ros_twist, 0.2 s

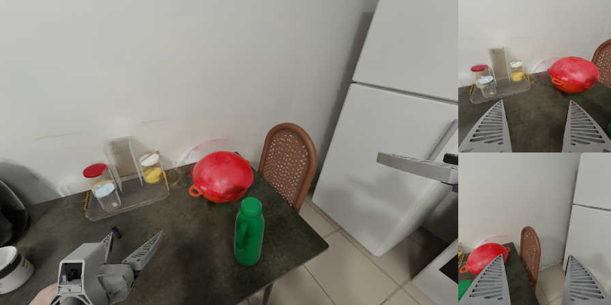R 338 -331 482, 94 1 -34, 1 -100 -2, 119. L 346 275 223, 93 3 -37, 4 -100 0, 119. Base. Camera 48 24 679, 85 0 -53, 0 -100 0

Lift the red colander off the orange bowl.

right_twist: {linear: {x: 0.000, y: 0.000, z: 0.000}, angular: {x: 0.00, y: 0.00, z: 0.00}}
right_gripper: {position: 0.119}
left_twist: {linear: {x: 0.000, y: 0.000, z: 0.000}, angular: {x: 0.00, y: 0.00, z: 0.00}}
left_gripper: {position: 0.119}
cmd_vel: {linear: {x: 0.038, y: -0.032}, angular: {z: -0.07}}
